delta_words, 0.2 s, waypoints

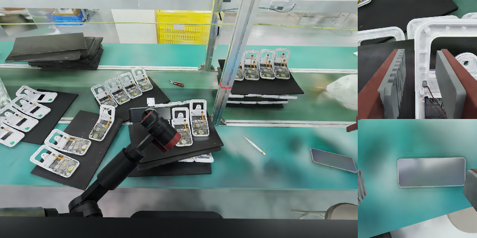R 641 482 328, 10 95 30, 95 -1 -30, 70. L -106 544 465, -12 71 69, 99 4 13, 21. Base. Head 0 52. Camera 697, 1 79 62, 100 -1 0

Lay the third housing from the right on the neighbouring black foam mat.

R down 1 tipaway 0 L down 10 away 10 tipaway 0 close 1 B500500500
